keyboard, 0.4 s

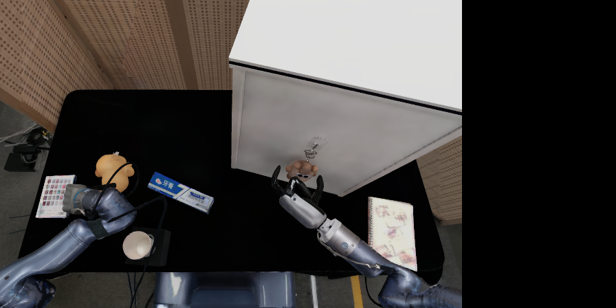R 183 618 196, 25 42 87, -96 0 27, 96, tips -12 78 136, -17 158 142, -21 85 84, -35 80 71, -51 87 61. L -409 778 197, 28 84 46, -95 31 0, 95, tips -18 81 135, -13 161 136, 6 84 83, 22 84 71, 39 90 64. Camera 886, 0 93 38, 100 -1 0

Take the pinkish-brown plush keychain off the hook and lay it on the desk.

R> d2 f3 w6 x41 thumb 1 8 -6 index -2 -11 1
